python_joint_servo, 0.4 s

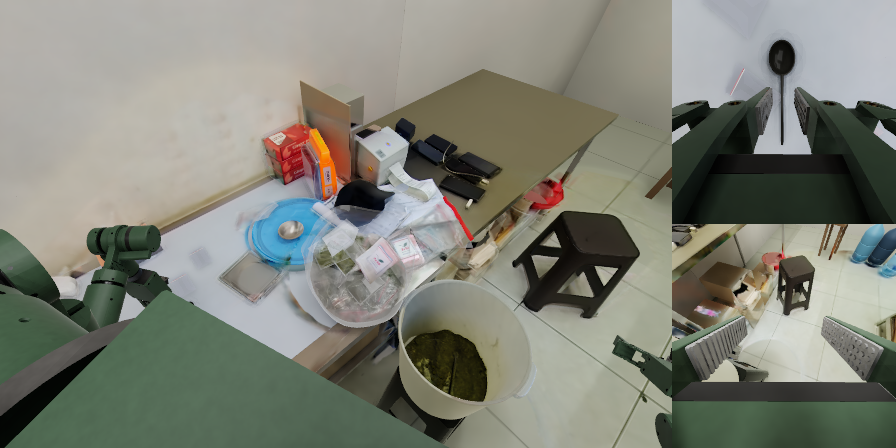R joints 111 -88 74 76 -9 -51 -158, 666 -433 141, 74 -2 -67, -3 -100 0, 85. L joints -77 -85 56 -113 -12 103 16, 251 656 62, 3 1 -100, 24 -97 -1, 28. Torso joints 349. Base. Head 26 48. Camera 104 27 888, 59 34 -73, 47 -88 -3
right.servo_j([1.937, -1.541, 1.290, 1.331, -0.152, -0.887, -2.759])
right.gripper.move(0.085)
left.servo_j([-1.351, -1.486, 0.974, -1.972, -0.202, 1.797, 0.282])
left.gripper.move(0.028)
torso.move(0.349)
base.move(0.000, 0.000, 0.000)
head.move(0.454, 0.837)

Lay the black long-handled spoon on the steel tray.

left.servo_j([-1.347, -1.485, 0.974, -1.929, -0.210, 1.752, 0.290])
left.gripper.move(0.030)
base.move(0.000, 0.000, -0.001)
head.move(0.453, 0.835)
